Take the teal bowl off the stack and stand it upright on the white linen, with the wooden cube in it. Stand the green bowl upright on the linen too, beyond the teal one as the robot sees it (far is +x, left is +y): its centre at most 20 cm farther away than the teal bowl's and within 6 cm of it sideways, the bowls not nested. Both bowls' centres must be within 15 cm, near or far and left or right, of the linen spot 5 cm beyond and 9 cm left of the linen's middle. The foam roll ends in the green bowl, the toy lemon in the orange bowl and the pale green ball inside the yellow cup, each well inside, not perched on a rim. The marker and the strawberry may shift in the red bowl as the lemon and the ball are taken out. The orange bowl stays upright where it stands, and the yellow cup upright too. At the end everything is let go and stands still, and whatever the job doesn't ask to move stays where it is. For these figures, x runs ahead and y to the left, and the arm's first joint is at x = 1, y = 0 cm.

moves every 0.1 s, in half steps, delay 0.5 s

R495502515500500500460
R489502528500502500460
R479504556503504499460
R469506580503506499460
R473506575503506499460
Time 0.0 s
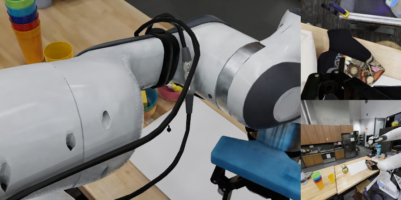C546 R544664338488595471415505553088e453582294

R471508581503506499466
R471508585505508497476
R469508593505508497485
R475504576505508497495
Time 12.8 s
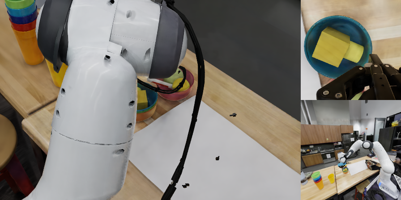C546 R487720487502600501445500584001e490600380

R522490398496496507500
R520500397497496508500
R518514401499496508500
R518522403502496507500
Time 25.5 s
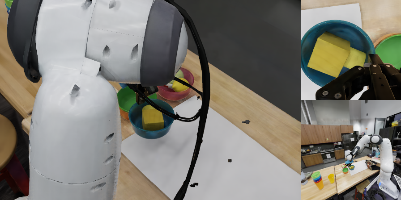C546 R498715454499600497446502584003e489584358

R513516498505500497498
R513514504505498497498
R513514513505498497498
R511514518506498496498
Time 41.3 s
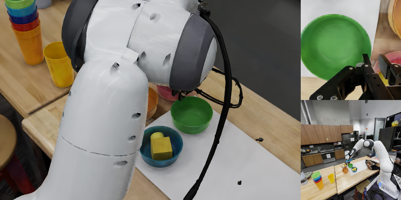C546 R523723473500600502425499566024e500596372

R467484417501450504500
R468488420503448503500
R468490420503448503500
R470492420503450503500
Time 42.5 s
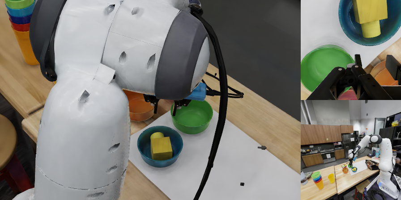C546 R512717448491600499400491502045e495583355

R491500472503490499500
R491502472503490499500
R491502470501490498500
R492498474501492498500
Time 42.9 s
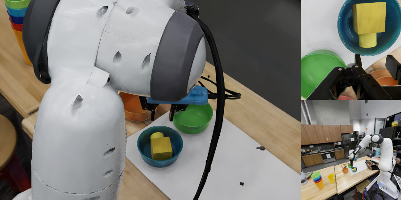C546 R511718444490599498401490493045e494582354

R494494481
R494492485
R496490486
R496492486
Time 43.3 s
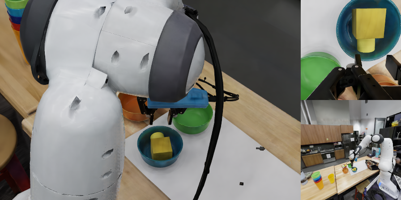C546 R510719442490599498401490488045e493582353

R498492487
R497492489
R499494491
R499496496
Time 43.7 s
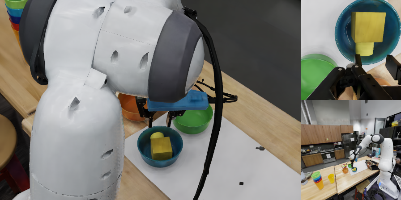C546 R509720441490599497402489485045e493582353

hold
hold
hold
hold
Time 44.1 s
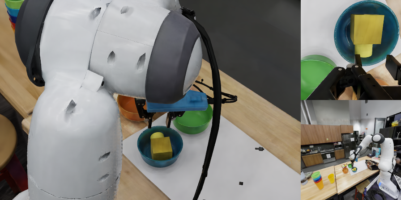C546 R509719439490600498402490485045e492581351

hold
hold
hold
hold
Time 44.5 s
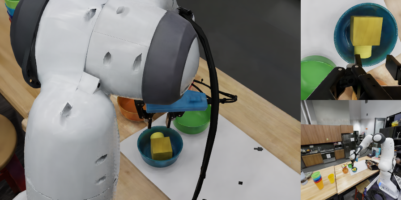C546 R509719439491600498402491485045e492581350

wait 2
R501512504502498488500
R501520504504496474500
R501542503505496466500
R496556499503496465500
R497548497502498475500
R501548498501500485500
R506542500501502492500
R510540501502502494500
R508532501
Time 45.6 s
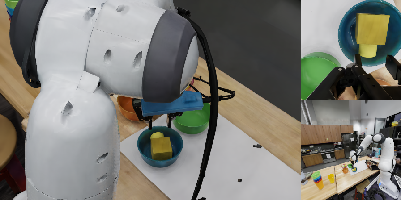C546 R509722440504600501402504482045e492581352

R506530500
R504526501
R504526501
R503526503
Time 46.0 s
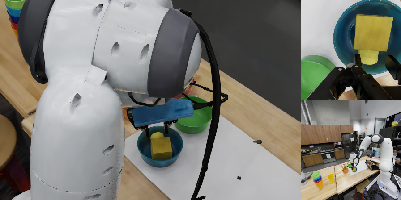C546 R509728439508600502402508482045e493583355

R503526503
R505526504
R505520504
R506514506
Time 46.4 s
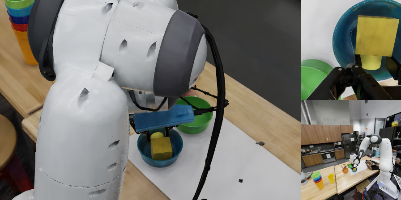C546 R509731439508600502402508482045e495584358

R506510506
R506506506
R506506506
R506506506
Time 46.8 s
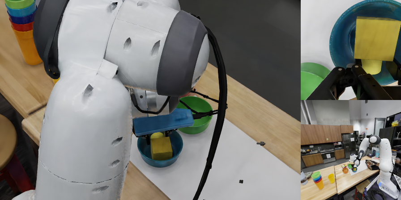C546 R509734439508600502402508482045e496585359

R504506506
R503504505
R501502503
hold
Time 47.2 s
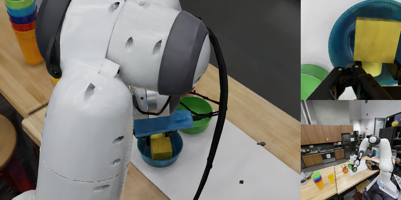C546 R509735438508600502402508482045e496586360

hold
hold
hold
R501502498
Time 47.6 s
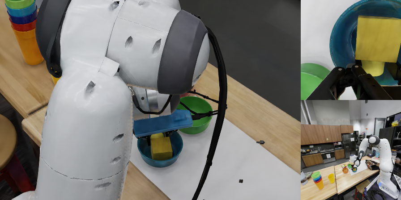C546 R509735439510600502402510482045e496586361

R501506498
R501504498498500499460
R500504500500500500460
R500502500500500500460
R500502500500500500466
R500502500500500500466
R500502500500500500466
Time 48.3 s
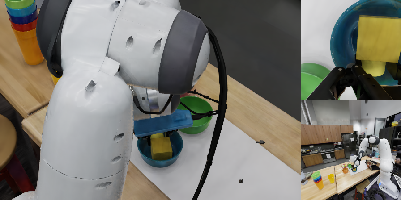C546 R509736439510599502402510482043e496587361

hold
hold
hold
hold
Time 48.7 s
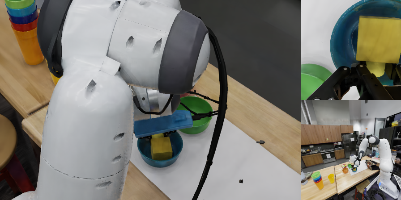C546 R509736439510599502402510482034e496586361

R499492497
R497484495
R497470495
R497454495
R497432495
R497414491
R503398492
R509388492497498503490
R528408510496500505490
R546432526496500507490
R555456537494500511490
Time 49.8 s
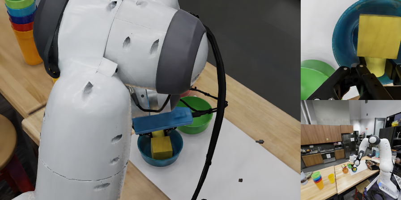C546 R510733441510599503402511483034e495585359

R560480547494500513490
R561498558495500515490
R559510564494500517490
R556530565494500517490
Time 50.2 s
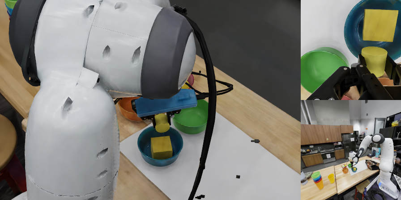C546 R514718444511599503402511484034e491582353

R552544564496500518490
R545552559496500518490
R526558542497498516490
R510556527497498514490
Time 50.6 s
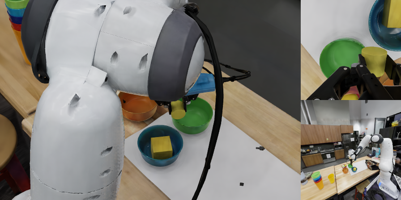C546 R524715451509600502401509486034e495584356

R497548514497496509490
R493538508499496508490
R493528508500496506490
R496520507501496504490
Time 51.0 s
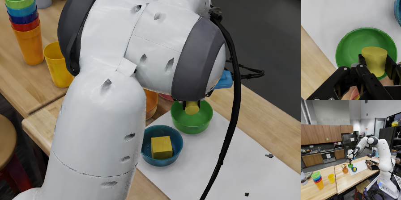C546 R533722459505600501401505487034e503591364

R496516507
R497514508
R497514508
R498514506
